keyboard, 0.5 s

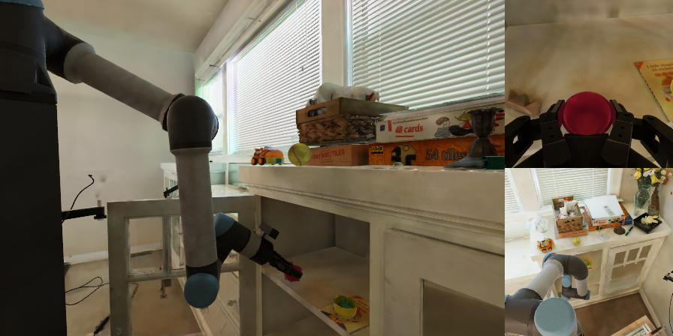R 120 348 767, 78 58 25, 30 1 -95, 53. Camera 21, 0 3 100, 100 2 0

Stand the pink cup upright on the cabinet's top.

> a70 r80 s93 x40
